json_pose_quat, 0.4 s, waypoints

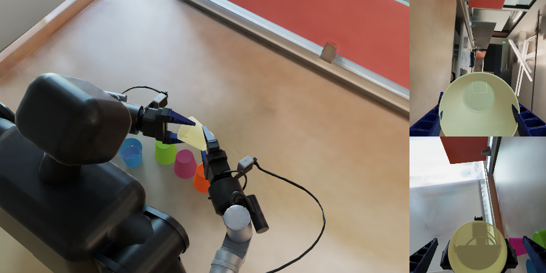R 388 -67 218, 65 76 -7, -10 0 -100, 103. L 388 -24 220, 43 -90 -4, 10 0 99, 77. Camera -126 -432 1300, 42 29 -86, 57 -82 0
{"right": {"position": [0.388, -0.067, 0.218], "rotation": [0.649, -0.674, 0.279, -0.214], "gripper": 0.103}, "left": {"position": [0.388, -0.024, 0.220], "rotation": [0.681, 0.697, 0.191, 0.121], "gripper": 0.077}}

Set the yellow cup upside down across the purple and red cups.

{"right": {"position": [0.389, -0.064, 0.219], "rotation": [0.650, -0.674, 0.280, -0.214]}, "left": {"position": [0.387, -0.025, 0.220], "rotation": [0.679, 0.698, 0.190, 0.121], "gripper": 0.067}}
